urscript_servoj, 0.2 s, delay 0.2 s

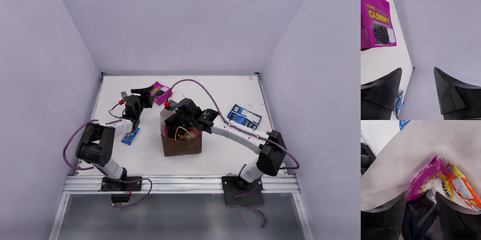R joints 52 89 74 -31 -14 10, 211 47 190, 21 67 -71, 78 -56 -30, 55. L joints -14 93 41 39 -4 -91, 454 167 182, 96 -16 -23, 23 -4 97, 64. Camera -163 14 969, 49 -1 -87, -1 -100 1
servoj([0.9114, 1.5561, 1.2844, -0.5425, -0.2393, 0.1809]) # right
rq_move(96) # right
servoj([-0.2459, 1.6290, 0.7197, 0.6759, -0.0756, -1.5885]) # left
rq_move(71) # left

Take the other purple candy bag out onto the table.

servoj([0.9434, 1.5820, 1.2364, -0.4113, -0.1725, 0.2724]) # right
servoj([-0.2459, 1.6290, 0.7197, 0.6771, -0.0756, -1.5885]) # left
rq_move(69) # left
